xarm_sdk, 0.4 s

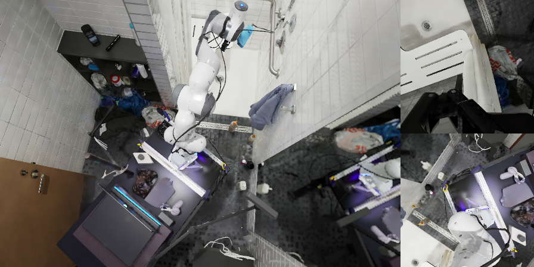R 597 159 897, 2 13 -99, -99 -14 -4, 64. Camera -202 -278 2084, 21 17 -96, 63 -78 0
arm.set_servo_cartesian([596.5, 159.1, 897.0, -177.5, 7.4, -81.5])
arm.set_gripper_position(649)

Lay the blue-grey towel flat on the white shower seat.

arm.set_servo_cartesian([592.4, 105.3, 881.2, -177.9, -5.7, -74.9])
arm.set_gripper_position(711)
